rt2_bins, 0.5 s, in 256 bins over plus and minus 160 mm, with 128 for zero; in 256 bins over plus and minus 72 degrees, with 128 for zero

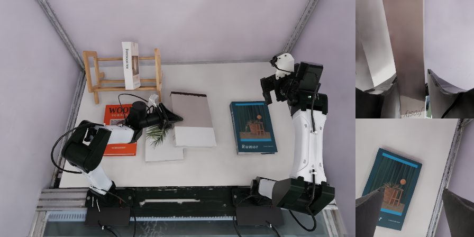R 343 -363 302, 81 8 -59, 28 -92 27, 81. L 312 14 123, 39 -88 -28, 1 -30 96, 31. Camera -139 -19 965, 48 3 -88, 0 -100 -4

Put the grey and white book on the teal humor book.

0 128 128 128 128 128 128 0 133 49 144 129 128 126 218
